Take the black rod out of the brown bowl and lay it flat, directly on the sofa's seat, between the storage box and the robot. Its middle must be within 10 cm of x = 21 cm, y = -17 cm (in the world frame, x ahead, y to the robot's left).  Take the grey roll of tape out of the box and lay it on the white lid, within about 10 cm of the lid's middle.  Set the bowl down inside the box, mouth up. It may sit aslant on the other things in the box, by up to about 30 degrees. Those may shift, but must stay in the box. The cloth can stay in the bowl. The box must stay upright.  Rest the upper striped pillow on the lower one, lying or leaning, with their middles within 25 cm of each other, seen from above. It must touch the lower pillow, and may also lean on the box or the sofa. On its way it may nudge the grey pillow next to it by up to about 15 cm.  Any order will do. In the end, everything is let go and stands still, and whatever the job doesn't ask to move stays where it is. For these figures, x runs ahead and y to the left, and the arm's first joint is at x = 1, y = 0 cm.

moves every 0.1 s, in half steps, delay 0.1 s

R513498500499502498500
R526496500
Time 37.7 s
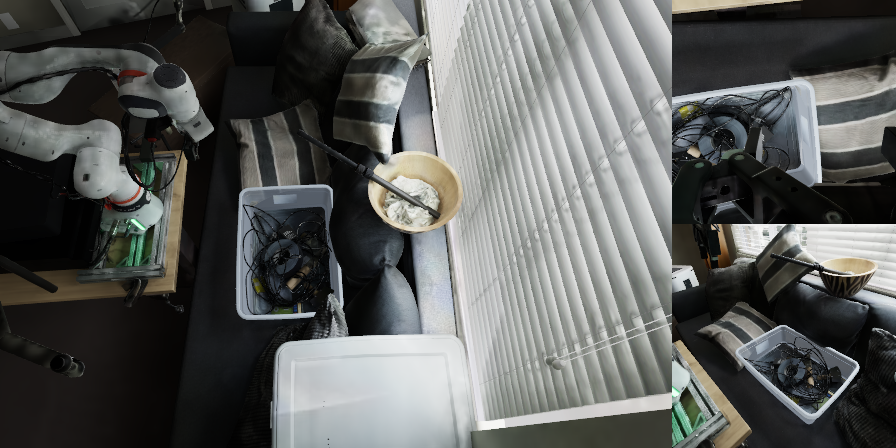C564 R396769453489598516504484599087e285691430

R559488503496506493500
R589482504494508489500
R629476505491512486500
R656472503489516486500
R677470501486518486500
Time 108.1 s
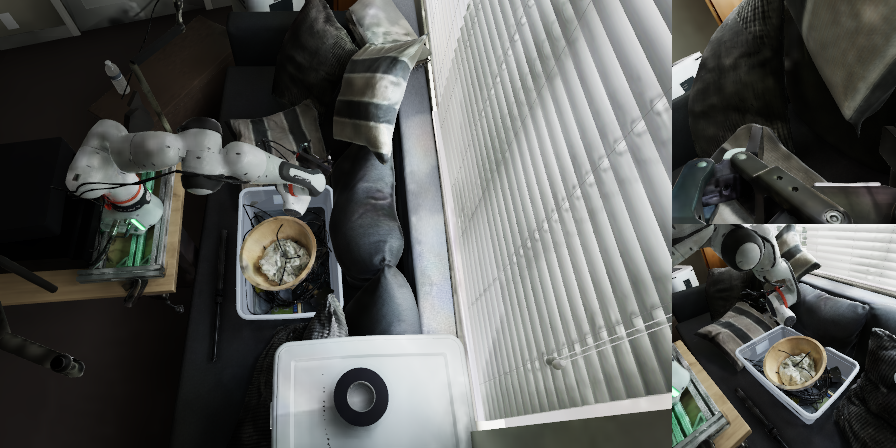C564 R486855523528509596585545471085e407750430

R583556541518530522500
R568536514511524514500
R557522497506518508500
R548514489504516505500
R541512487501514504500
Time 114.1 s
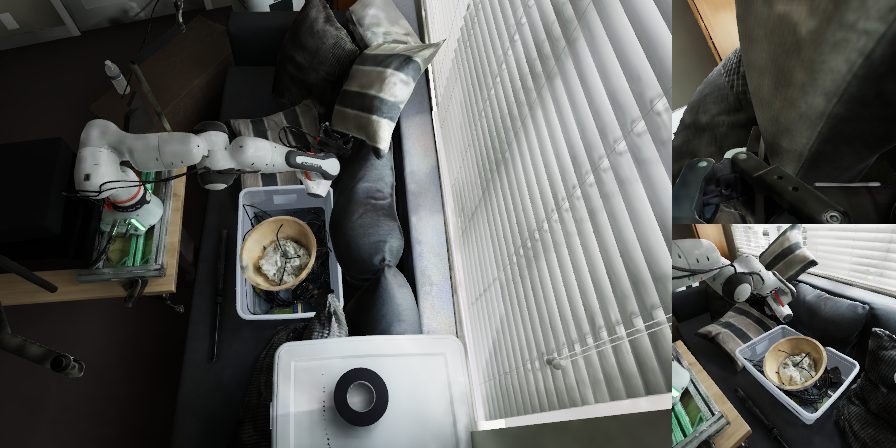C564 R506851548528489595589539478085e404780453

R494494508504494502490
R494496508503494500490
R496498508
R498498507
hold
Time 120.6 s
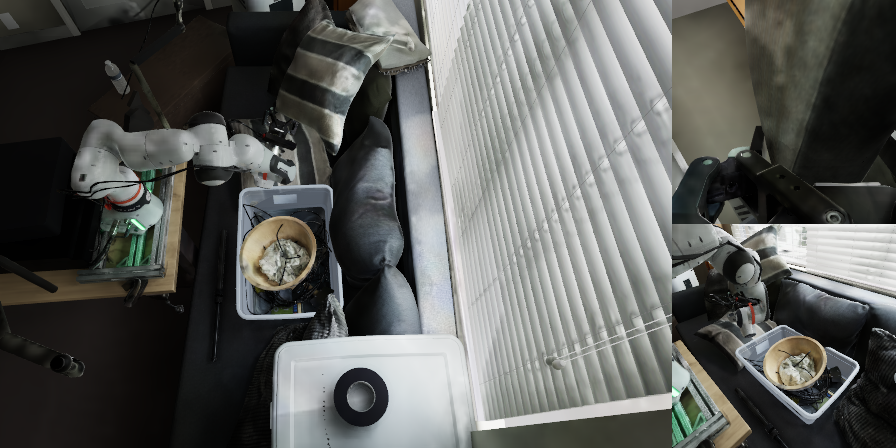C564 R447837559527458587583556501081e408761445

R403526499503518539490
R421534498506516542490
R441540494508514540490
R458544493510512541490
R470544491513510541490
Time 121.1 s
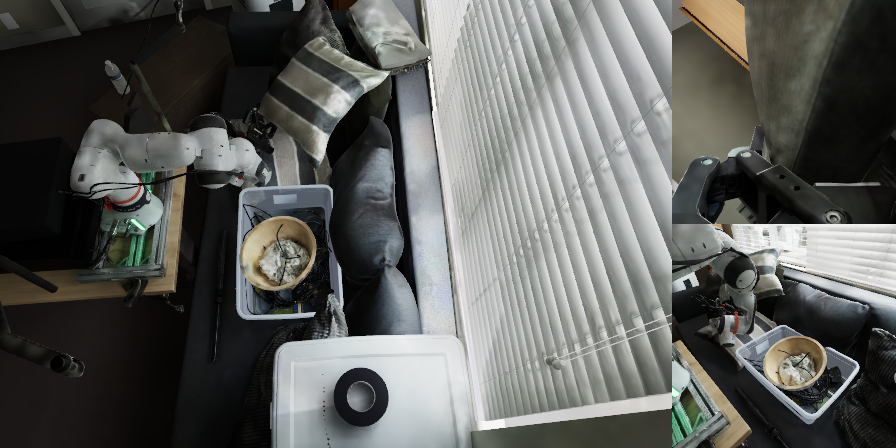C564 R428846561543467584563577498081e408765444

R476544494513510541490
R481534495512510534490e497532505
R485526497509508526490e496520511
R493518498504506517490
R497514500499504511490
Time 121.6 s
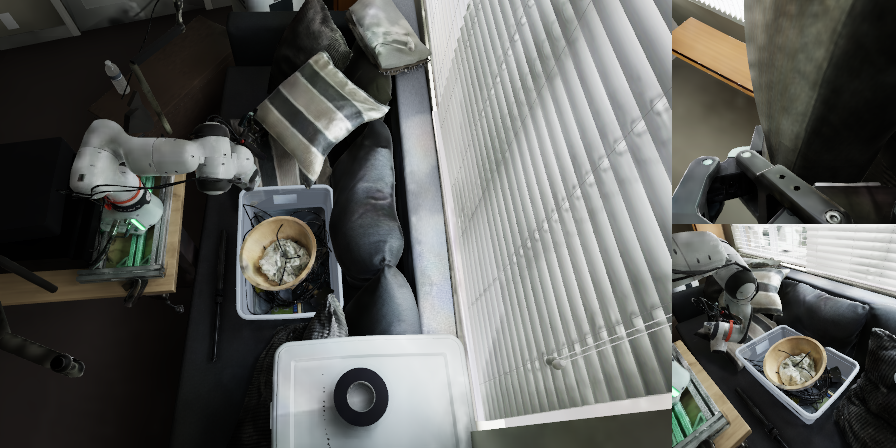C564 R424852560551469580548588504081e407772444

R502510499497504505490
R503508500495504504490
R502508499495504504490
R502508499495504504490
R502508499495504504490
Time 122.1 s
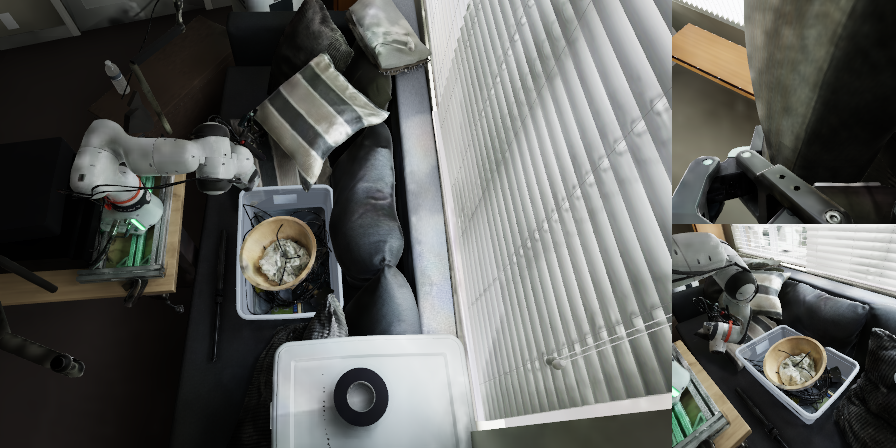C564 R424852560552469580546589505081e407772444

R500508500494504502490
R499508498494502502490
R497508497
R497508497
R494506499
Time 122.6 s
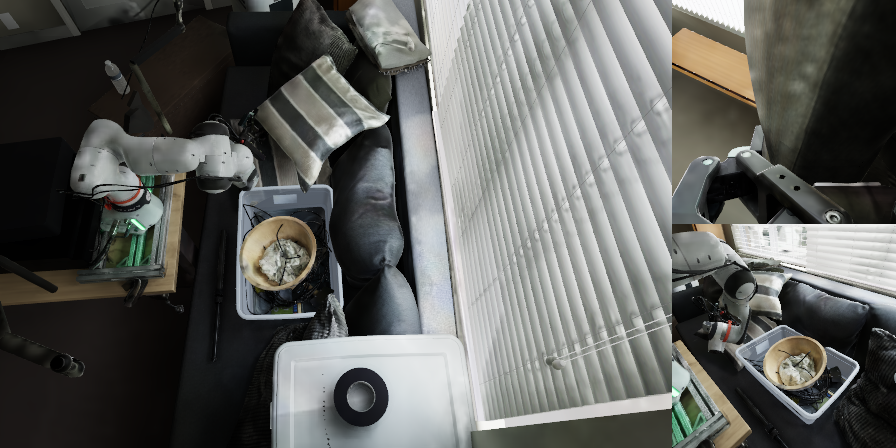C564 R425853560554470579545589503081e407772445

R494506499
R494504499
R497504500
R497502500
hold
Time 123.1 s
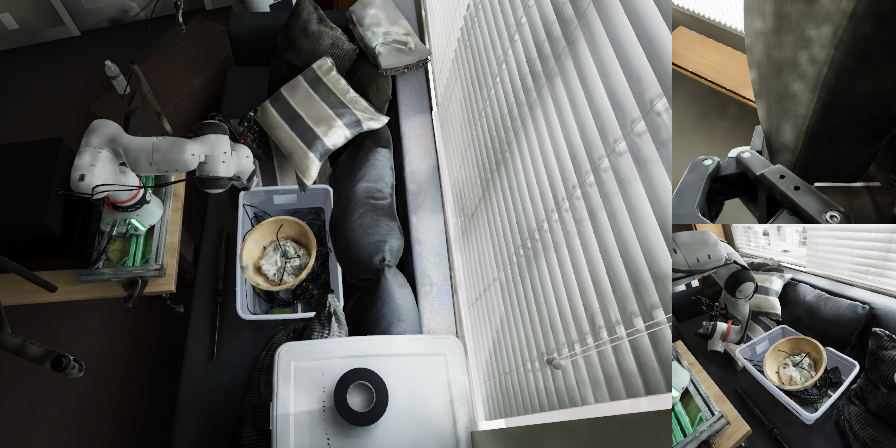C564 R425853560554472579545589501081e407771445

hold
hold
hold
hold
R499500498501500502514
hold
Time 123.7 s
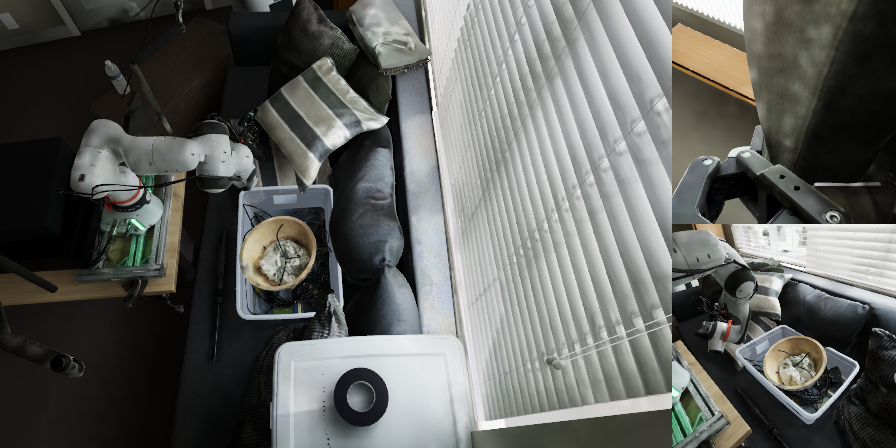C564 R424853560553472580545589501081e407771445

hold
hold
R501492502
R501492504
R501492504
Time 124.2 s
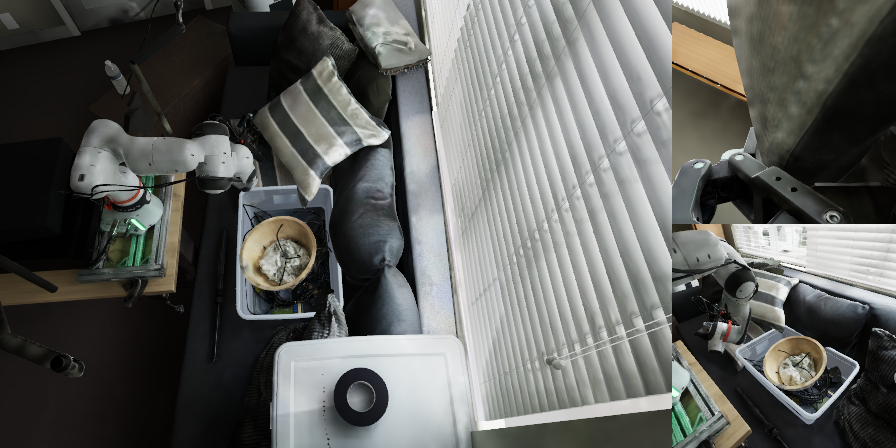C564 R424854560554474580544590500087e407771444

R501492504
R501492504
R500494503
hold
hold
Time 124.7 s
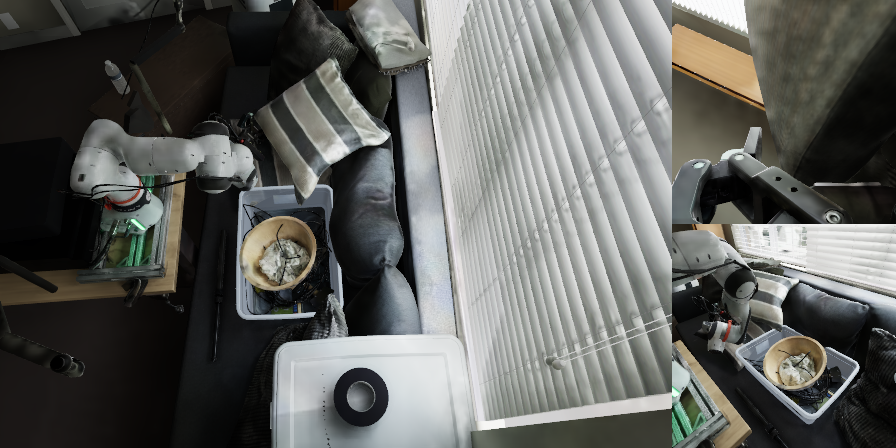C564 R424853560554473580544590501087e407771445

hold
R491504502499494498500
R484506500497490500500
R473512499490482500500
R462518498486474501500e501452517
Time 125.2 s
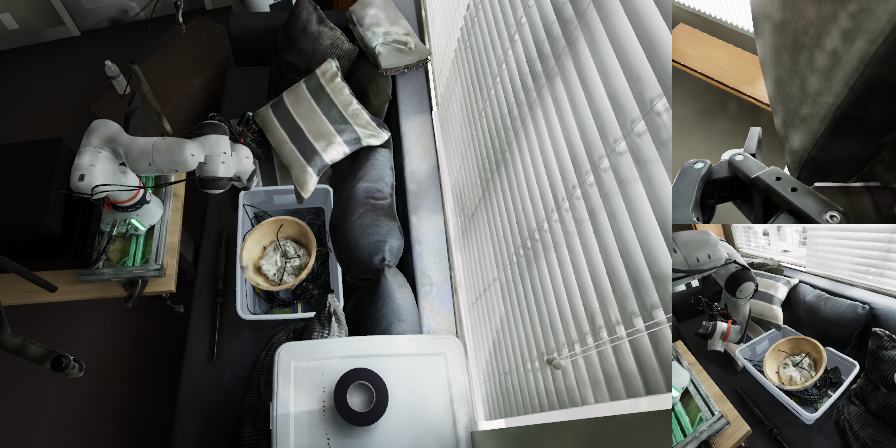C564 R423853560552472580545589502087e407771445

R453520497480468501500e502436522
R451516497477464501500
R449510498476462502500
R451508497476460502500
R449508485477462501500
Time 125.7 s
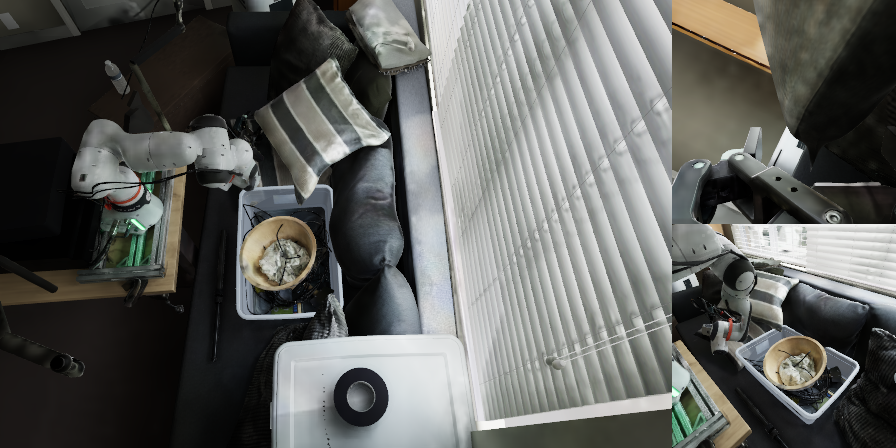C564 R416856561539479590544590503087e407765447

R447508474477464501500
R450502443482474500500
R454496419486484501500
R461474403488490502500
R470450395493496504500
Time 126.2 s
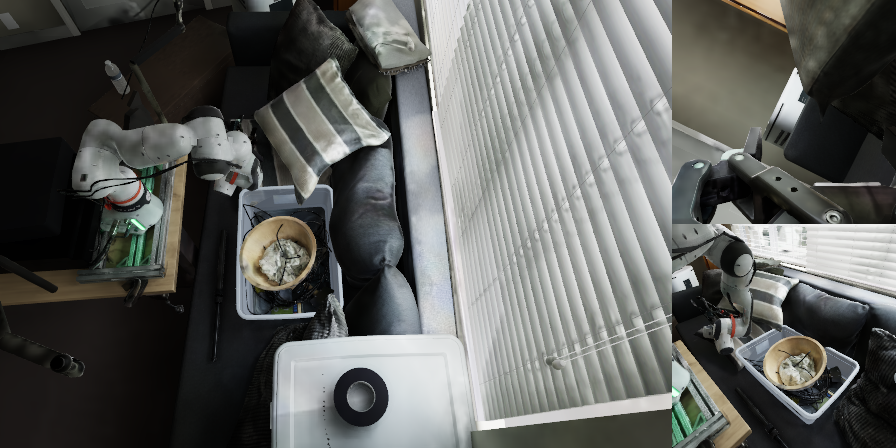C564 R407857554523487596544590502087e407755446

R481408399
R489376405
R491364417
R489364426494496499500
R487388443494496499500
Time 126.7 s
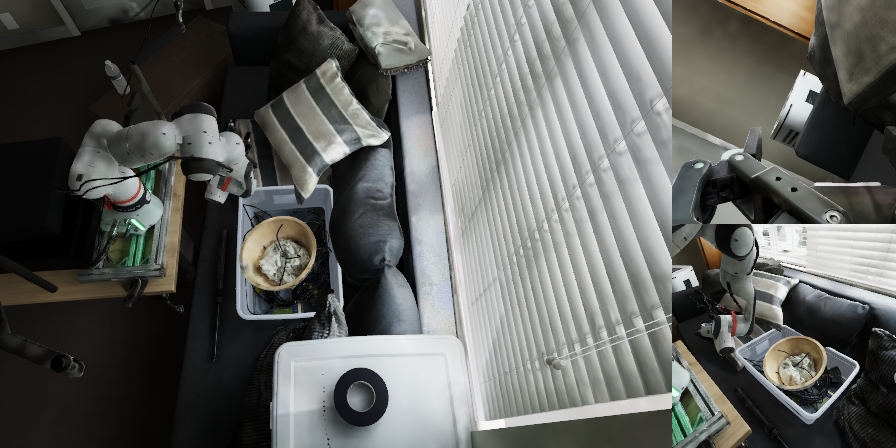C564 R406843539524487596543590502087e406740437

R487414459494496499500
R488446473
R490468485
R494482489
R496490493
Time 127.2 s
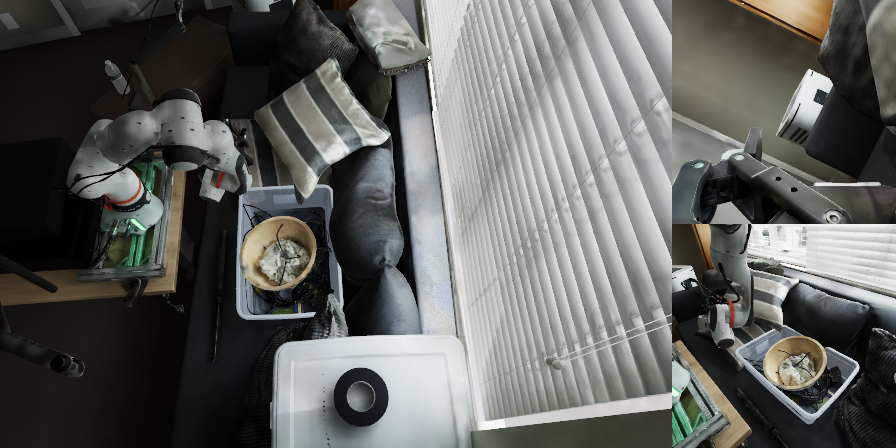C564 R404831533522489597543590501087e400725434

R499492493
R502492493
R502492493
R502494496
R500496497
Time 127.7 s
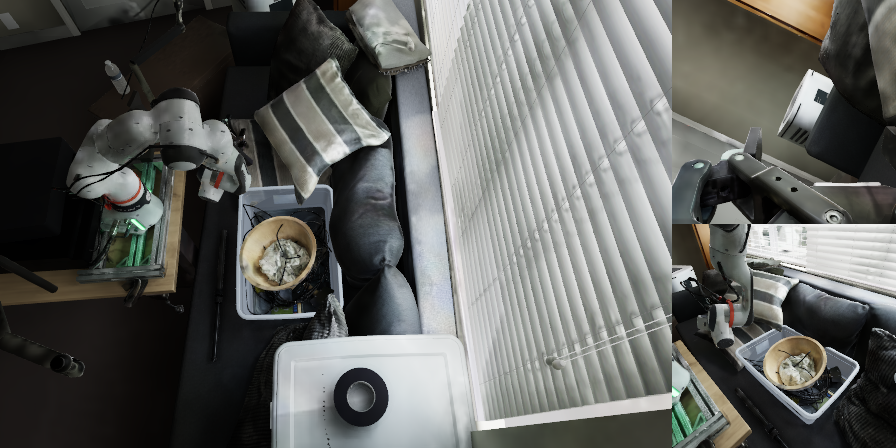C564 R404830533522489597543590501087e400724433

hold
R498504501
R500506503
R500504503
R501504502
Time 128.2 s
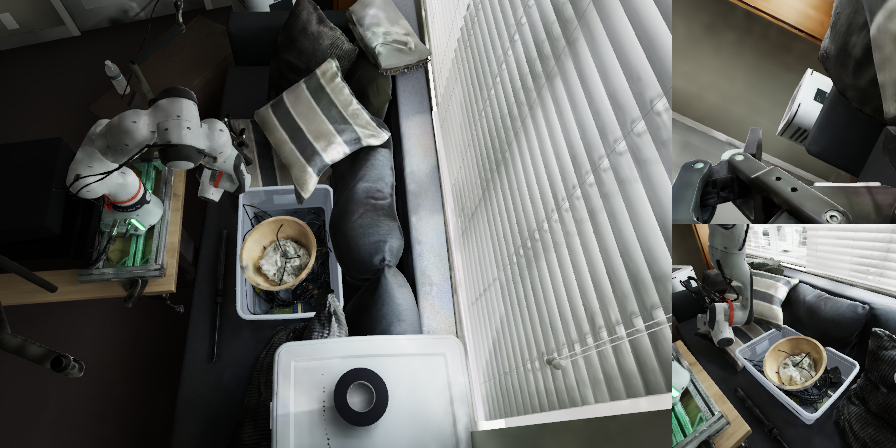C564 R404830532522489597543590500087e399723433

hold
hold
hold
hold
hold
